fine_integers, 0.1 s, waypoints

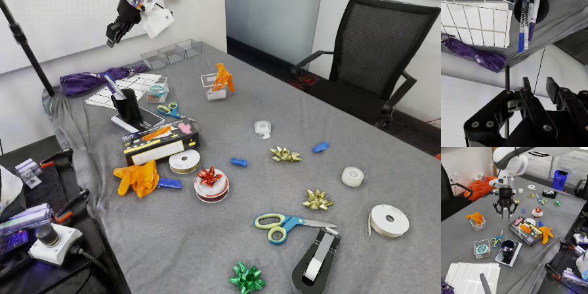R 471 172 317, -43 56 -71, -79 -61 0, 30. Camera 269 -722 611, 40 62 -67, 81 -58 -6
47083,17191,31651,-23588,11636,9785,3046

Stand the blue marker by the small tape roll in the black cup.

done
